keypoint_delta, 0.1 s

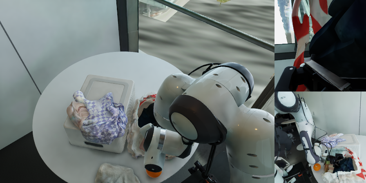R 121 880 609, 18 25 95, -6 97 -24, 88. Camera 969, 0 76 65, 100 0 0

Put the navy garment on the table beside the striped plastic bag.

R504524487504492498505494504
